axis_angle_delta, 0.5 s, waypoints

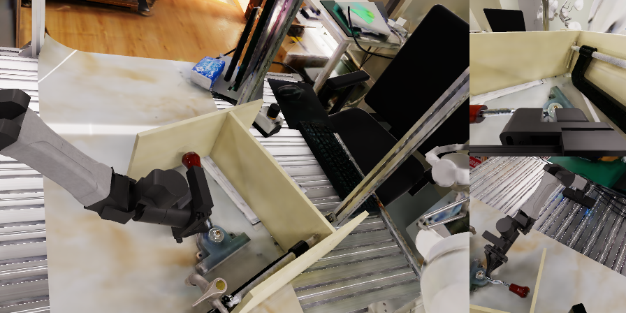R 663 -105 32, 94 -2 -34, -3 -100 -1, 0. Camera 325 -509 765, 45 57 -68, 89 -30 34

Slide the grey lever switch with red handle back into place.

position: 0.6 -2.1 -0.4; rotation: -0.11 0.87 -0.47 2.3
